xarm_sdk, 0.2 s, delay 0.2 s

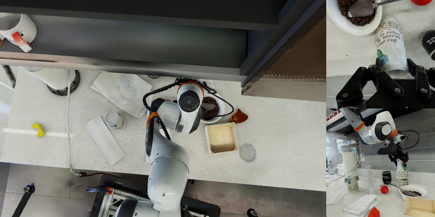R 622 -2 193, 47 -1 -88, 0 100 -1, 63. Camera 232 20 1462, 19 5 -98, 27 -96 0
arm.set_servo_cartesian([622.4, -2.2, 192.6, -179.6, 28.1, 180.0])
arm.set_gripper_position(610)

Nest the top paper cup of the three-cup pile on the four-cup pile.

arm.set_servo_cartesian([629.7, -2.3, 173.2, -179.7, 28.8, 179.9])
arm.set_gripper_position(611)
